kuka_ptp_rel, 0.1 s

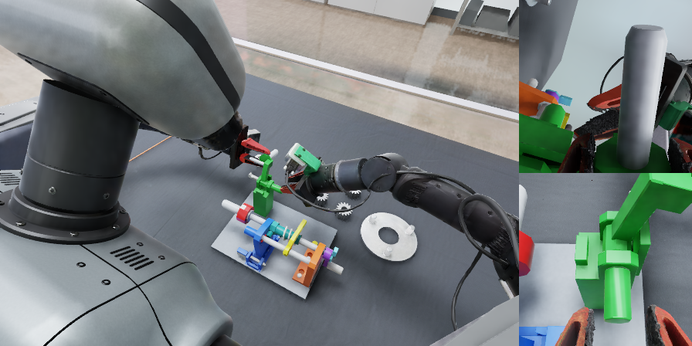R joints 25 141 -70 6 -38 -30, 419 -38 146, 0 77 -64, 100 0 0, 22. L joints -12 145 -100 -90 45 12, 454 51 157, -1 -100 1, 32 0 95, 31. Camera 4 -197 696, 57 33 -76, 50 -87 0

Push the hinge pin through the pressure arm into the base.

R: PTP_REL {A1 0.15, A2 0.17, A3 -0.32, A4 0.29, A5 0.00, A6 -0.11}
R: GRIP(21.4)
L: GRIP(0.0)
